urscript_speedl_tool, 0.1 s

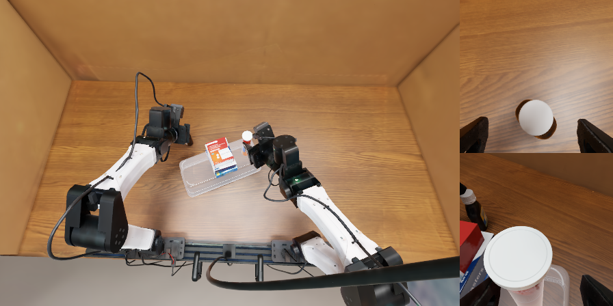R 64 670 341, -48 45 75, 84 -2 55, 57. L -201 732 431, 11 74 67, 99 0 -17, 62. Camera 874, -1 91 41, 100 2 0

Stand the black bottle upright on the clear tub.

speedl(in_tool([0.045, 0.009, -0.129, -0.06, 0.37, -0.04]), a=5) # right
rq_move(92) # right
speedl(in_tool([-0.007, -0.001, 0.073, 0.04, -0.02, 0.04]), a=5) # left
rq_move(85) # left
